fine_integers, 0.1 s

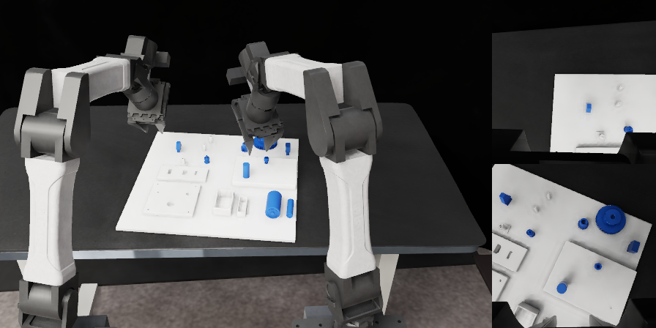R 414 -117 114, 48 14 -87, 29 -96 1, 38. L 498 122 120, 65 -12 -75, -17 -98 0, 34. Camera -542 -43 776, 81 -4 -59, -5 -100 0
41378,-11688,11433,-29409,-4428,-7867,3805,49811,12196,12048,28714,-2503,10732,3396

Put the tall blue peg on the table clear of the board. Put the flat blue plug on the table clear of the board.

41944,-9897,8843,-29499,-5204,-6620,3801,52871,9253,8265,29007,-2847,9890,3414
